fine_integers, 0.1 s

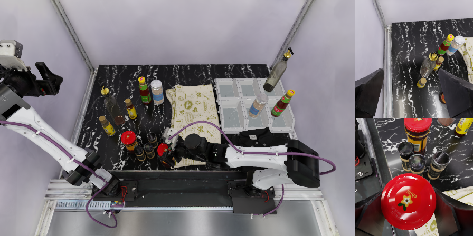R 122 80 169, 30 89 -35, 95 -32 0, 66. L 249 439 475, 95 -9 -30, -9 -100 1, 86. Camera -189 13 951, 51 1 -86, 0 -100 -1
12208,7976,16852,-17482,-12494,-12086,6620,24904,43896,47524,24783,-1052,18267,8640

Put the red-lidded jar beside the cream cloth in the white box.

14768,6069,19437,-17532,-11661,-12857,2529,24905,43895,47524,24778,-1058,18261,8640
